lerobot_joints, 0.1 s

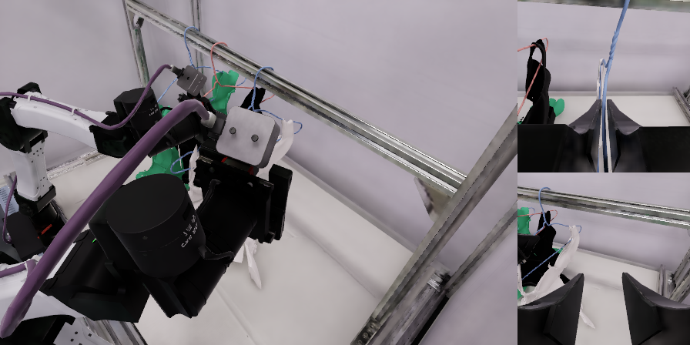R joints -52 58 92 -22 -72 11, 241 -345 531, 94 35 7, 35 -94 -1, 44. L joints -59 109 103 15 -55 2, 396 -74 408, 99 -7 8, -8 -99 9, 8. Camera 16 -552 820, 52 52 -68, 73 -68 4
{"right_j1.pos": -51.7, "right_j2.pos": 58.3, "right_j3.pos": 92.1, "right_j4.pos": -22.2, "right_j5.pos": -71.8, "right_j6.pos": 11.2, "right_grip.pos": 50, "left_j1.pos": -58.9, "left_j2.pos": 108.6, "left_j3.pos": 103.0, "left_j4.pos": 14.6, "left_j5.pos": -54.5, "left_j6.pos": 2.0, "left_grip.pos": 9}

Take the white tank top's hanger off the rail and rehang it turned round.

{"right_j1.pos": -51.7, "right_j2.pos": 58.3, "right_j3.pos": 92.1, "right_j4.pos": -22.2, "right_j5.pos": -71.8, "right_j6.pos": 11.2, "right_grip.pos": 50, "left_j1.pos": -59.5, "left_j2.pos": 108.4, "left_j3.pos": 103.2, "left_j4.pos": 14.3, "left_j5.pos": -55.1, "left_j6.pos": 2.1, "left_grip.pos": 50}
